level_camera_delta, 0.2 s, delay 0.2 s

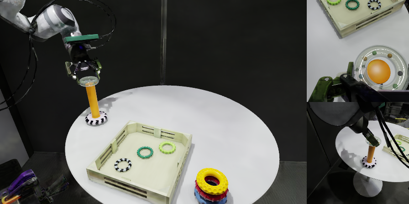R -280 345 810, 38 75 -54, -80 -2 -60, 85. Camera 548, 0 48 88, 100 0 0

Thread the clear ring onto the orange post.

R502562499502500501460
